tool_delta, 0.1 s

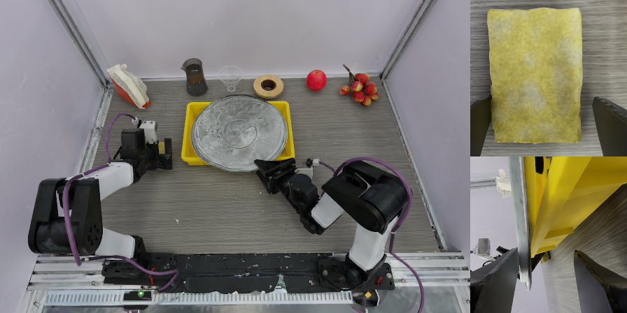R 61 791 413, -43 25 87, 16 97 -20, 49. L -292 823 469, 1 71 70, 100 0 -1, 84. Camera 853, -2 87 50, 100 3 0

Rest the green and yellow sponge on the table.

R501481499507500504527 L545503453499499502501
